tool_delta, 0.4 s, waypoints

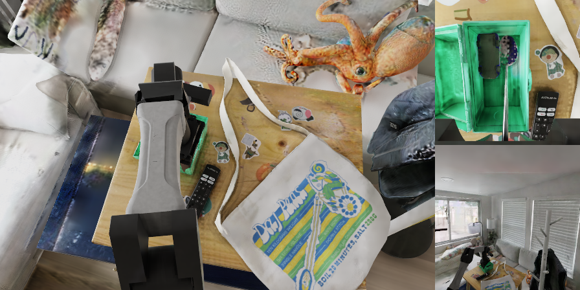R -92 677 283, 4 99 15, 95 0 -30, 36. Camera 750, 0 90 44, 100 0 0

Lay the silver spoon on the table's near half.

R500501500500500500464
